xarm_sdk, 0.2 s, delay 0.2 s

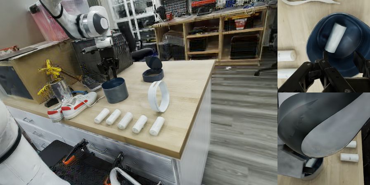R 560 161 128, -15 2 -99, 98 -12 -15, 48. Camera -21 -418 433, 71 52 -48, 48 -85 -22
arm.set_servo_cartesian([559.9, 160.7, 128.2, -171.1, -0.2, 83.1])
arm.set_gripper_position(469)

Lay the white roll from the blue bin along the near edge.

arm.set_servo_cartesian([563.2, 162.7, 123.8, -170.5, -0.3, 83.5])
arm.set_gripper_position(467)
